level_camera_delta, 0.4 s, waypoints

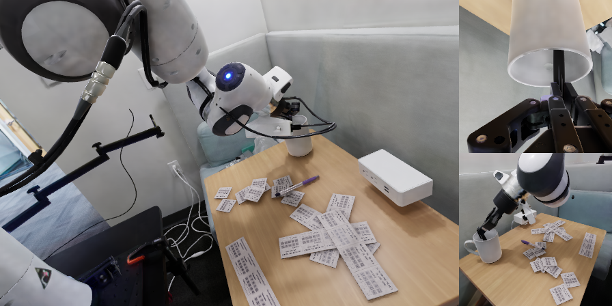R 68 355 735, 34 70 63, -87 -2 49, 10. Camera 503, -19 49 85, 93 37 0

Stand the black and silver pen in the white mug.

R505500503499498498490
